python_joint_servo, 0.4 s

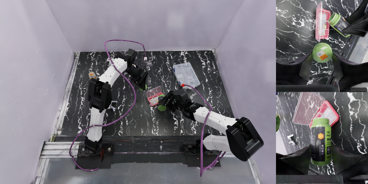R joints 33 71 30 0 1 62, 262 -99 71, 63 39 -67, -24 -73 -64, 49. L joints -25 127 116 -69 42 21, 355 29 125, -16 -66 -73, -71 -44 55, 48. Camera -162 48 952, 50 1 -87, -1 -100 -2
right.servo_j([0.574, 1.245, 0.521, -0.008, 0.018, 1.083])
right.gripper.move(0.049)
left.servo_j([-0.431, 2.218, 2.026, -1.197, 0.728, 0.368])
left.gripper.move(0.048)

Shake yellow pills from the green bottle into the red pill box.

right.servo_j([0.576, 1.251, 0.526, -0.017, 0.025, 1.083])
right.gripper.move(0.007)
left.gripper.move(0.004)
